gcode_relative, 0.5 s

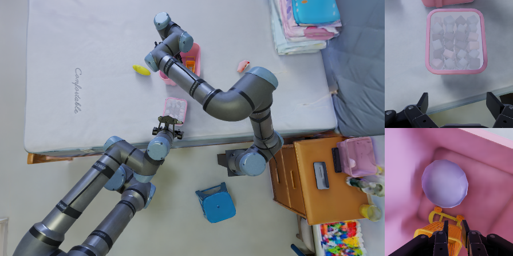R 621 -23 101, -12 -22 -97, 95 24 -18, 24. L 215 59 171, 34 -9 -93, -25 -97 0, 88. Camera 90 -6 1091, 13 -5 -99, -9 -100 4

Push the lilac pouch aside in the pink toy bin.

T1 G91 G1 X-1.5 Y-2.9 Z-25.4 A0.0 B0.0 C0.0 S24.5
